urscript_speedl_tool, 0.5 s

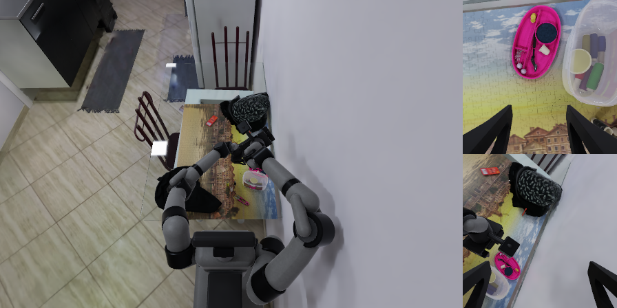R 103 868 594, 1 60 80, 80 -49 35, 89. L 73 1216 677, 49 87 -5, -10 0 -100, 49. Camera 1352, 0 86 51, 100 0 0

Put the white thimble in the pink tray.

speedl(in_tool([0.000, 0.000, 0.000, 0.00, 0.00, 0.00]), a=5) # right
rq_move(3) # right
speedl(in_tool([-0.001, 0.000, 0.000, 0.00, 0.00, 0.00]), a=5) # left
rq_move(114) # left
